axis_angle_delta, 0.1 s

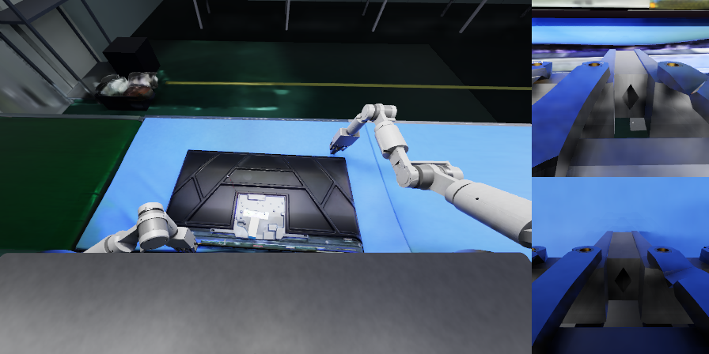R 756 -383 36, 23 3 -97, -7 -100 -5, 0. L 227 305 42, -14 1 -99, -6 -100 0, 0. Base. Camera 108 -1 841, 51 0 -86, 0 -100 0

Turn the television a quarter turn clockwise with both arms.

left position: 0.0 -0.1 -0.1; rotation: -0.40 -0.47 -0.79 0.1
base: 0.0 0.0 0.0
